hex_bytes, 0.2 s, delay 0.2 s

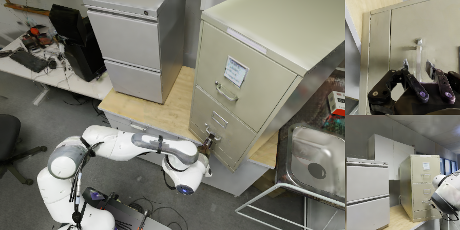R 193 887 496, 44 32 84, 26 -94 22, 38. Camera 1105, 0 81 58, 100 1 0

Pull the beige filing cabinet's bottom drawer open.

805802801800800800844
